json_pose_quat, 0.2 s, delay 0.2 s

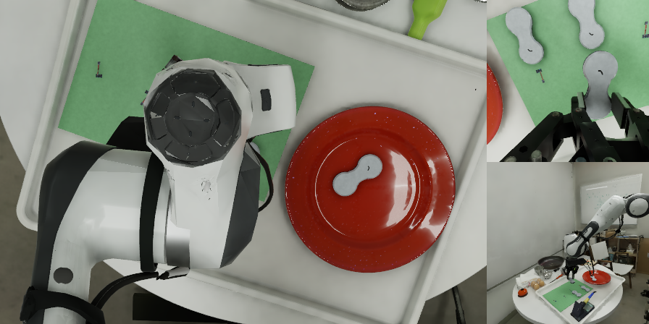R 699 21 95, 2 2 -100, 61 79 3, 34. Camera 725 -34 855, -15 2 -99, 2 -100 -3
{"arm": {"position": [0.699, 0.021, 0.095], "rotation": [0.005, 0.324, 0.946, 0.014], "gripper": 0.034}}

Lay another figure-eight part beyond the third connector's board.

{"arm": {"position": [0.753, 0.089, 0.064], "rotation": [0.000, 0.284, 0.959, -0.003], "gripper": 0.001}}
